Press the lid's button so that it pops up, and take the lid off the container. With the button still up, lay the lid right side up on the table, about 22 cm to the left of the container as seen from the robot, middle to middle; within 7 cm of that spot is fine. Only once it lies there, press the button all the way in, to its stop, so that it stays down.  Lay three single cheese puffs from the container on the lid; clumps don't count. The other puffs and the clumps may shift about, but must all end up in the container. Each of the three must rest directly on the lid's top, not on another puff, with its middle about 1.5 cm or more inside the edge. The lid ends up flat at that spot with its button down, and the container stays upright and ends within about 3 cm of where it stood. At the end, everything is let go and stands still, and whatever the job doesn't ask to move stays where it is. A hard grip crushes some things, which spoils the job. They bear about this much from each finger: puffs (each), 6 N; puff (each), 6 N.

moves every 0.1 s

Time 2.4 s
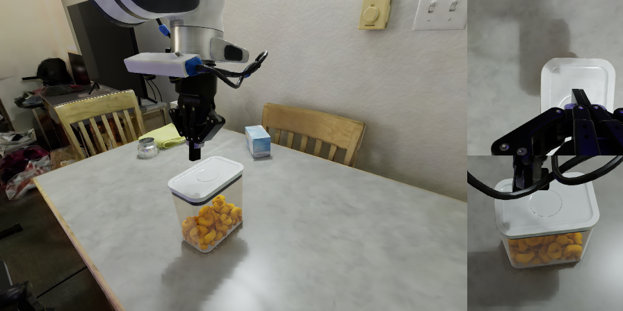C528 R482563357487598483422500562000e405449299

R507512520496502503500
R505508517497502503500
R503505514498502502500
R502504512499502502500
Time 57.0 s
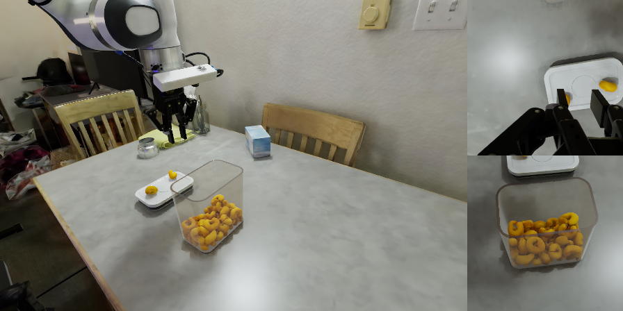C528 R464571399501600502423502436031e404453308

R521502472506498497500
R522502471507497496500
R525502467507497496500
R519502472506498497500
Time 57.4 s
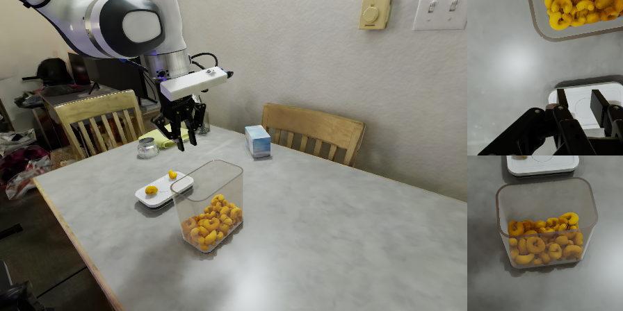C528 R472572390506600506424508435031e404450303

R520501472506498497500
R519501475506498497500
R519501476506498497500
R517501478506498498500
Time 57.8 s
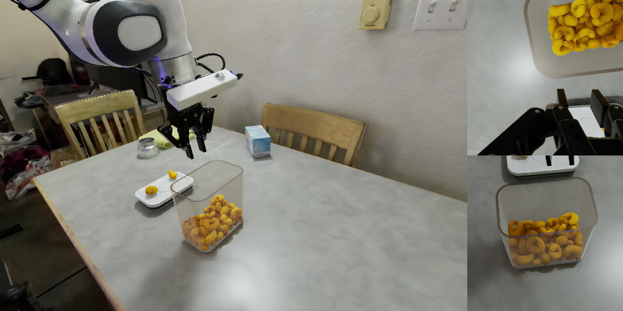C528 R478572382509599509425513435031e404449300

R513500483506498498500
R511500487505498499500
R509499490504498499500
R508499492504498499500
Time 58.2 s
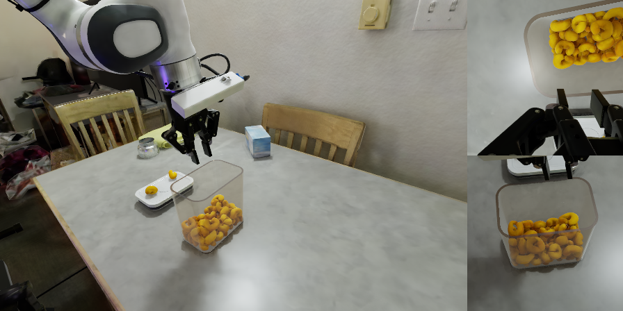C528 R482573377512599512425516435031e404448297

R507499493504498499500
R507500493504498499500
R507500494504499499500
R508500494504499499500
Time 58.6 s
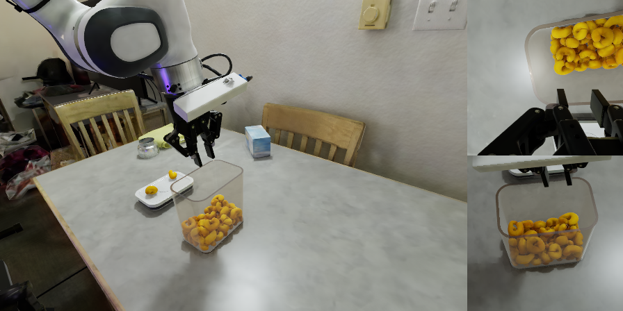C528 R484573374513598513426518435031e404448296

R506499495503499500500
R504499497503499500500
R503498500503498500500
R502498501503498500500
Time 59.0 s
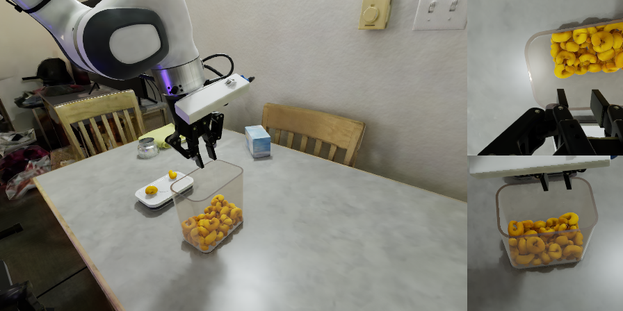C528 R485573373513598514426519435031e404447296

R502499501
R502499501
hold
hold
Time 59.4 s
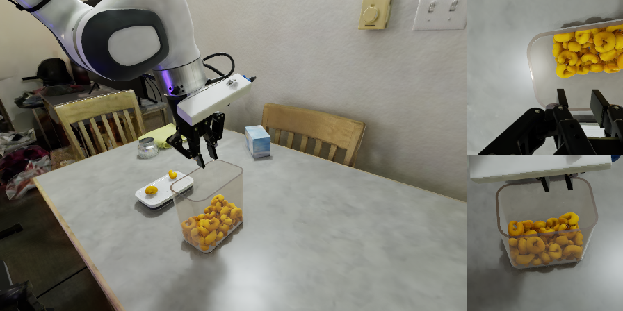C528 R485573373513598516427520435031e404447296

hold
R499500502
R499500501
hold
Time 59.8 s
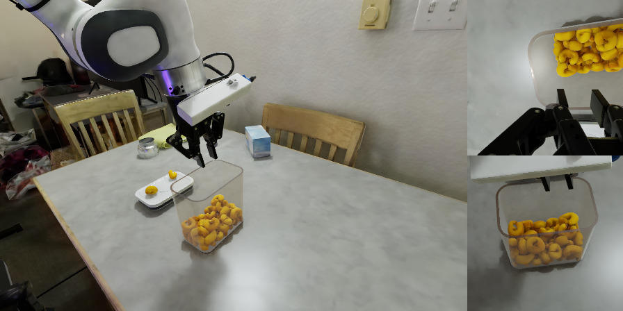C528 R485573374513598516427520435031e404447295

hold
hold
R505510498501504498500
R511520495503508496500
R516533492505512495500
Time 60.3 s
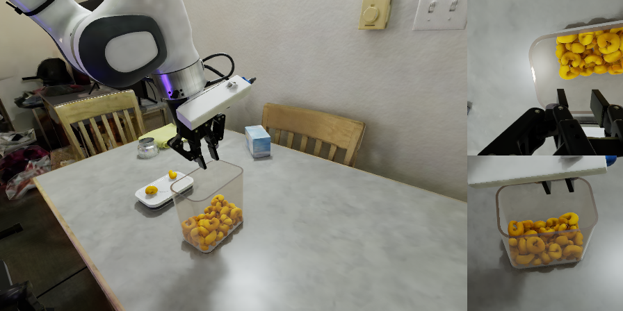C528 R487574373516597518426524437031e404448296

R519543491505515494500
R520546492505515495500
R515550496503511496500
R509549500502507498500
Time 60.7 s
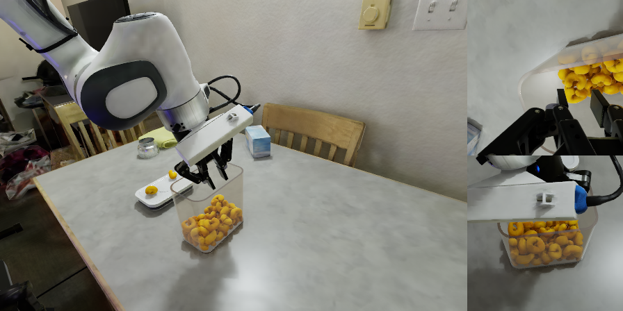C528 R491586369523595521421531447031e410451300

R506546503500504499500
R504535504500503500500
R504530505
R505526506
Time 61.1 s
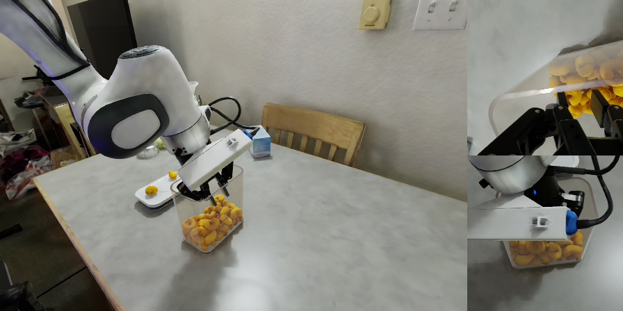C528 R491596368524595521421532448031e415456304

R505521507
R506519508
R506518508
R506518508
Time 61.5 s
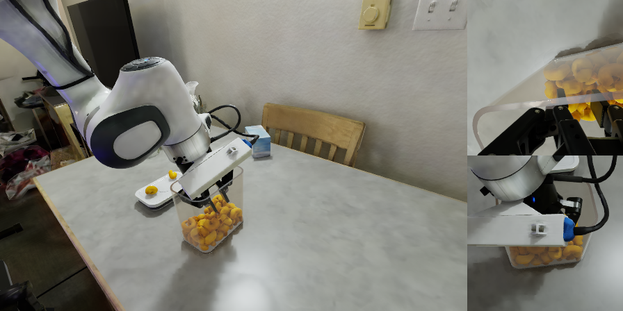C528 R491600368524595521421532448031e417458306

R506518508
R506516508
R506516508
R506516508
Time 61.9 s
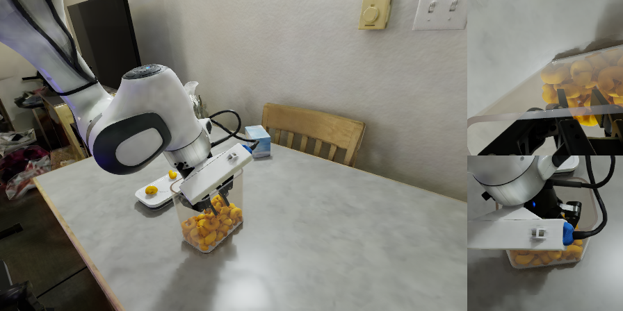C528 R491603368524595521421532448031e418459307

R506515508
R506513508
R506511508
R506509508
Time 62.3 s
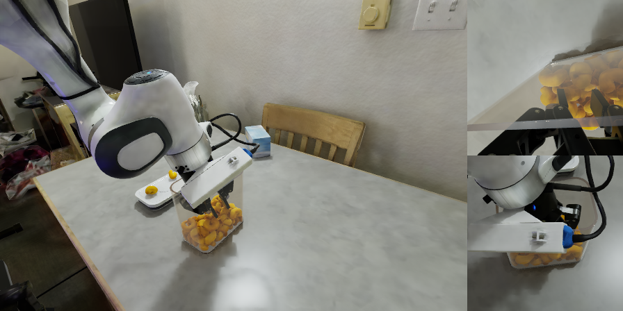C528 R491604368524595521420532448031e419460308

R506508508
R505507507
R503505505
R502503503
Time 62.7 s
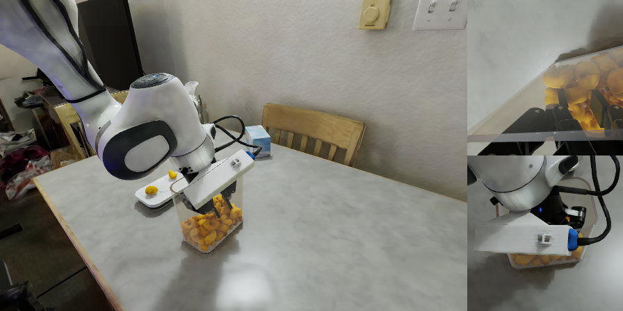C528 R492606370524595521419532450031e421462309

hold
hold
R499498499
R499498498
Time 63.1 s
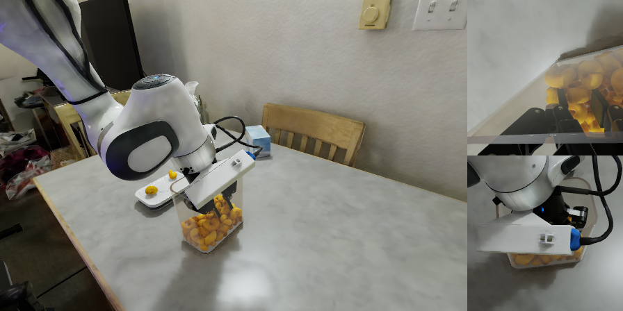C528 R492607370524595521419532450031e421463309

R499498498
R499498498
R499498498
R499498498
R499498498
R499498498
R499498498500500500490
R499499498500500500490
R498499498500500500494
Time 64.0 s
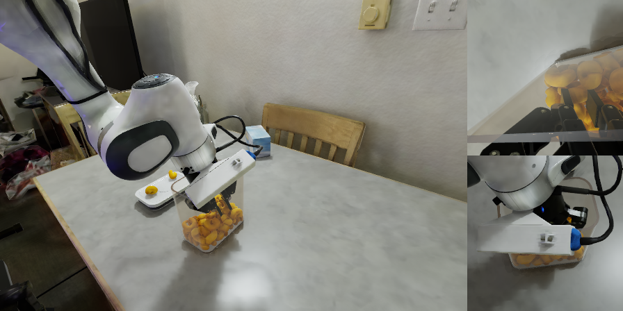C528 R493606370524595521420532450022e421462309

R498500498
R498500498
R498500498
R498500498
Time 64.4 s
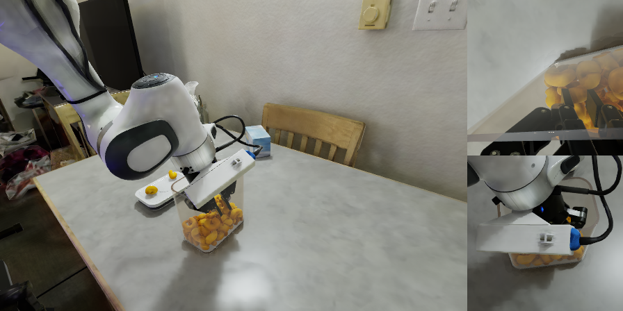C528 R493606370524595521420532450022e421462309

R499500499
hold
hold
R500495500
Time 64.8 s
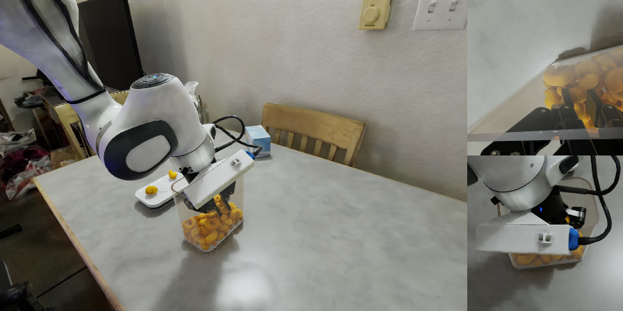C528 R492606370524595521419532450022e421462309

R500489500
R500483500
R500479500
R499483499
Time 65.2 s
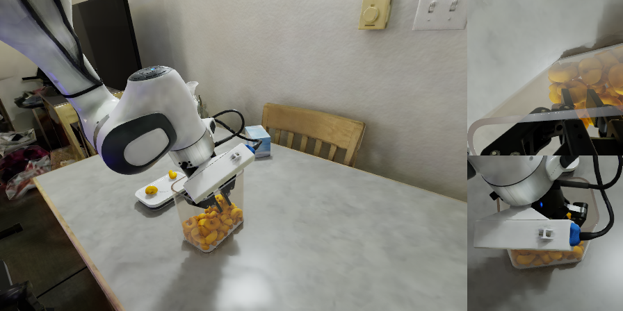C528 R493602370525594522420533450022e419460308

R498489498
R498495498
R498499499
hold
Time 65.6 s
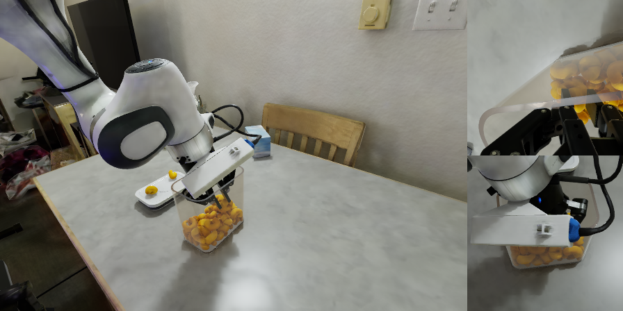C528 R492600370525594521420533450022e418459307

hold
hold
hold
hold
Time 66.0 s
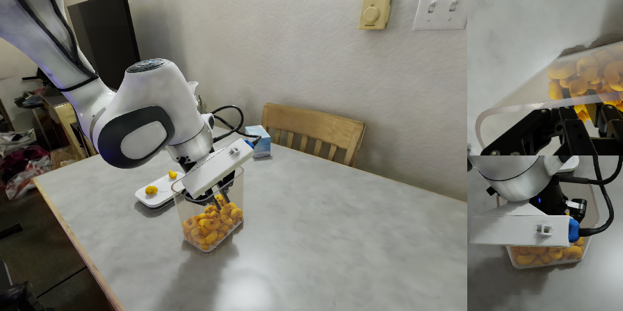C528 R492600370524595521420532450022e418459306

hold
R501500501
R501500501
R501501501
R501505501500500500509
R500509501500500500509
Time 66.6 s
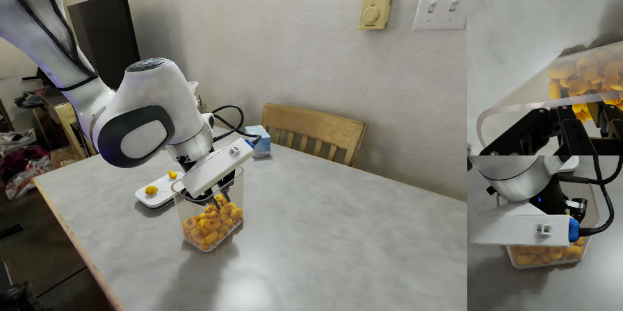C528 R492600370524595521419532450028e418458306

R500510501500500500506
R500513501
R500515501
R501515502
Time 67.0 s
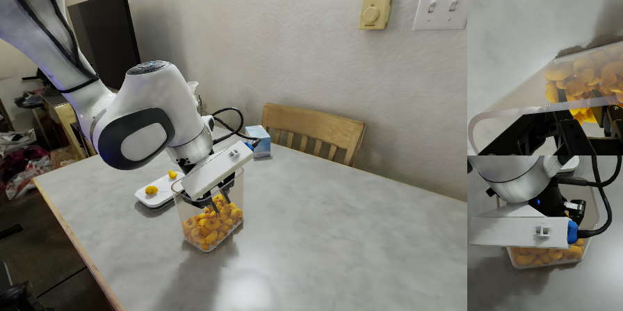C528 R491602369523595520419531450031e418459307

R502515503
R503515504
R504514505
R505512505
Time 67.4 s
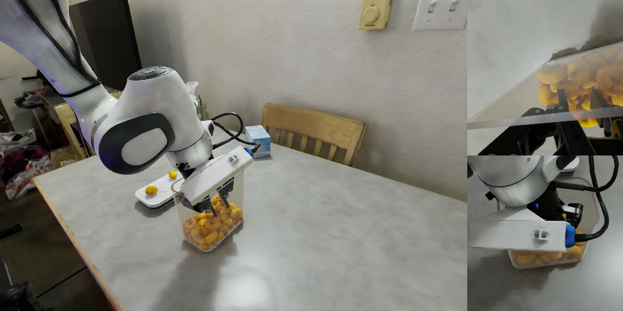C528 R490604368523595519419529449031e419460307

R506509506
R506508506
R505507505
R505507505
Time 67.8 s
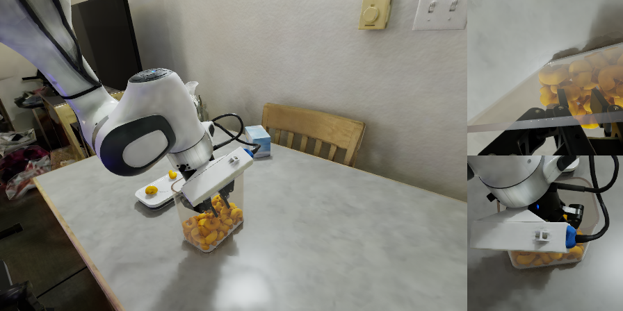C528 R491605369523595520419530450031e420460308

R504507504
R503505504
R502502503
R501500502
